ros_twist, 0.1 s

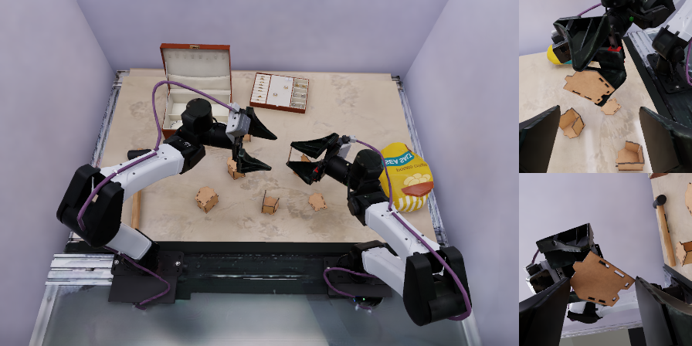R 252 -100 232, 60 80 -8, -22 7 -97, 68. L 243 -32 257, -13 -99 -4, -99 13 -8, 83. Camera -193 -7 960, 47 0 -88, 3 -100 2

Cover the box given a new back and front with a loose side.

right_twist: {linear: {x: 0.000, y: 0.000, z: 0.000}, angular: {x: 0.01, y: 0.01, z: 0.03}}
right_gripper: {position: 0.026}
left_twist: {linear: {x: 0.000, y: 0.005, z: 0.000}, angular: {x: 0.00, y: 0.00, z: 0.00}}
left_gripper: {position: 0.084}
